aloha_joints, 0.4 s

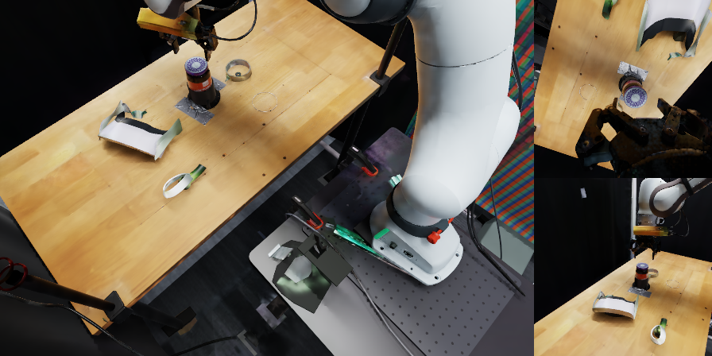R joints 8 26 2 -98 0 126 66, 657 118 180, 0 1 -100, 85 53 1, 87. Camera -18 439 851, 35 -30 -89, -65 -76 0
[0.144, 0.456, 0.032, -1.707, 0.008, 2.196, 1.158, 1.00]

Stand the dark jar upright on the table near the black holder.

[0.136, 0.501, 0.034, -1.647, -0.008, 2.169, 1.120, 1.00]
